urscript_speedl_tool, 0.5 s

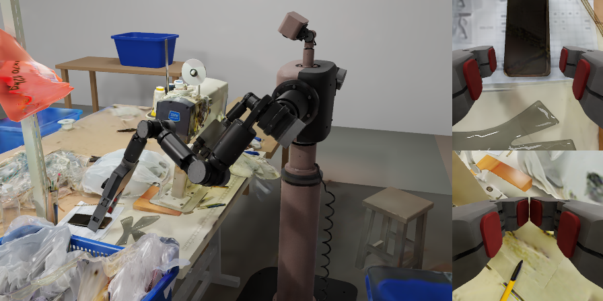R -188 768 1847, -68 69 -23, -31 0 95, 12. L -455 825 1532, -46 87 16, 25 -4 97, 105. Camera 847, 0 34 94, 100 0 0

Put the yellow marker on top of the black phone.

speedl(in_tool([-0.150, -0.063, -0.260, 0.41, -0.50, -0.95]), a=5) # right
rq_move(228) # right
speedl(in_tool([-0.069, 0.048, -0.111, -0.05, -0.11, 0.29]), a=5) # left
rq_move(0) # left
